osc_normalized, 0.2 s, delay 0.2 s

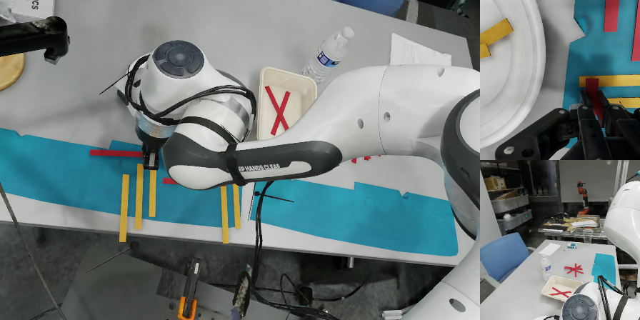R 415 274 27, -1 0 -100, -95 -31 1, 11. Camera 53 246 865, 45 -17 -88, 27 -91 31

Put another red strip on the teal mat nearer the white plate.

[-0.002, -0.001, -0.014, 0.000, 0.000, 0.000, 1.00]
